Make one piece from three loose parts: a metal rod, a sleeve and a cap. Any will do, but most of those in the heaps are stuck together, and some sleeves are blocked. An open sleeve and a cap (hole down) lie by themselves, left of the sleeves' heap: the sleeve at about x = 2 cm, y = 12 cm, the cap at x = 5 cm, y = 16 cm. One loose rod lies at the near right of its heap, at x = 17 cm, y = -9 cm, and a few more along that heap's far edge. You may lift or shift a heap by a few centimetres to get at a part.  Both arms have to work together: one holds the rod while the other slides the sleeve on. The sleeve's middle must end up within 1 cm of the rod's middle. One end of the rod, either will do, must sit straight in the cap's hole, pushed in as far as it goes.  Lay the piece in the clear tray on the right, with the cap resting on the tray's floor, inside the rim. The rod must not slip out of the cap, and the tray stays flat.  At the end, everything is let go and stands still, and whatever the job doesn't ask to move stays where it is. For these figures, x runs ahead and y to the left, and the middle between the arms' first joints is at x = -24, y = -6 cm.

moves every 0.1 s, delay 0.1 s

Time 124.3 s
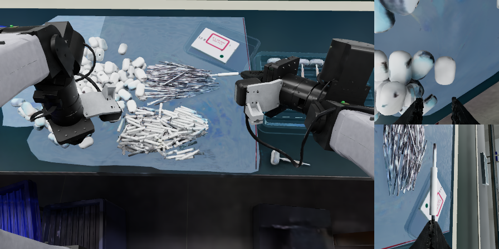C565 R526613330437542565497415552001 L438630303479597491551503414028

L498510492495500501500
L498508493495500501500
L499505494495500501500
L500501496495500501500
L501497498495500501500
L503497496495499501500
L505495494496499501500
L505495494497500502500
L503495494
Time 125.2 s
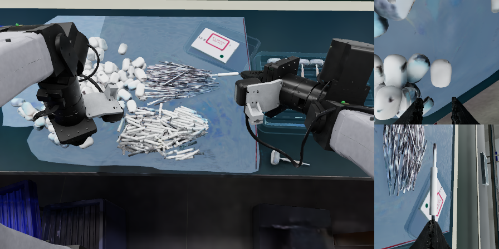C565 R526613330437542565497415552001 L440631302479597488551501414028

L501497494
L499499494
L499502494
L499505494
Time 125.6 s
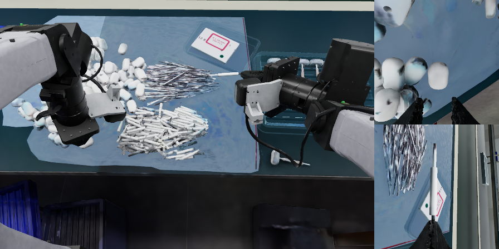C565 R526613330437542565497415552001 L440631302479597488551501414028

L499508494
L499511495
L498512496
L498510497
L498507497
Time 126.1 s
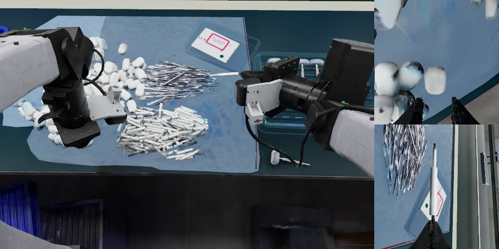C565 R526613330437542565497415552001 L440633302479597487551500414028

L498504498
L498503497
L498503496
L498503497
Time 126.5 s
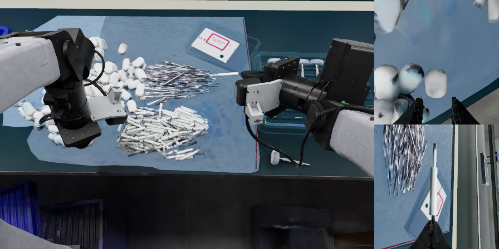C565 R526613330437542565497415552001 L440634302479597487551500414028

L499502498
hold
hold
hold
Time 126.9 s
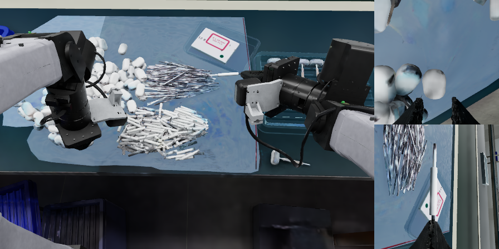C565 R526613330437542565497415552001 L440634301478596486551499414028

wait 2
L500501500
L499503500
L499506501
L499508502
L499506502
L500506503
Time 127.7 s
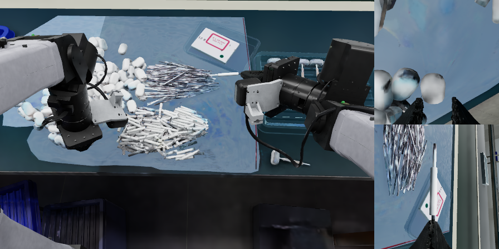C565 R526613330437542565497415552001 L440636301477596485551499414028

L500507503
L500507503
L501506502
L502504504
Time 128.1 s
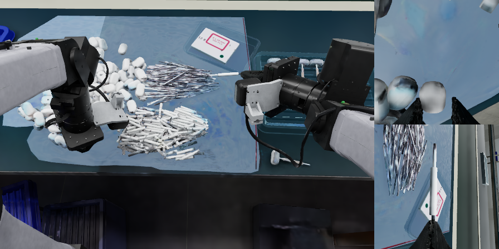C565 R526613330437542565497415552001 L440638301477596485551498414028

L501502504
L501502504
L500501504502500499473
L500501504502500499473
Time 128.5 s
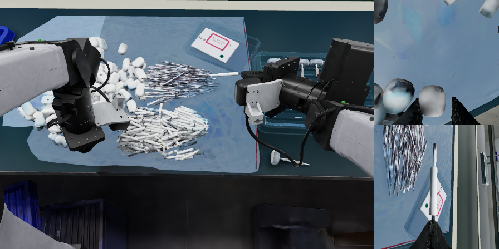C565 R526613330437542565497415552001 L440638301477596485551498414024

L500501503502500499482
L500501503502500499482
L500501503501500499482
L500501503
L500501503
L501501503
L501501503
L501501503
L501501502
L501500502
hold
L500494501
L500488501
L502475502501500499490
L504462504502500498490
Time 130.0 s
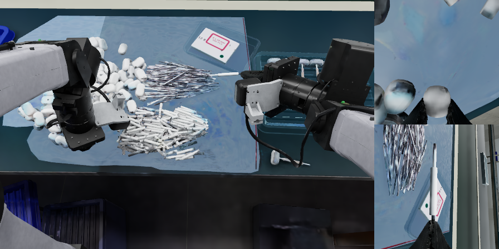C565 R526613330437542565497415552001 L440638301477596485551499414020

L512453504502501492490
L519449499501502486490
R502502497501499502500 L531456494500505478490
R504502494502498504500 L541463492500506472490
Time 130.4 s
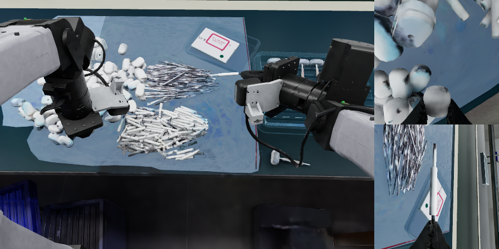C565 R526613330437542565497415552001 L443630306484598491550500413020

R506505489503496508500 L547469491500507467490
R506505485504493510500 L550470493501507465490
R506506482505491513500 L552469496502507463490
R505507481506490514500 L553467498503507462490
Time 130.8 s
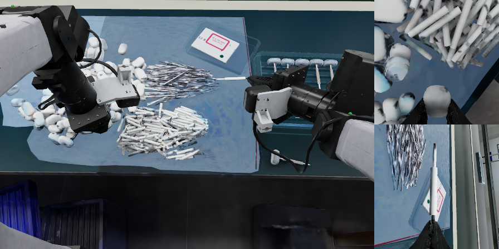C565 R530614327435537566502413550001 L455626307511599492542488410020

R504508480507489514500 L553465499504507461490
R503505480508489514500 L553465500504507461490
R501502483507490512500 L553465501504507461490
R499501485506491511500 L554466502504507460490
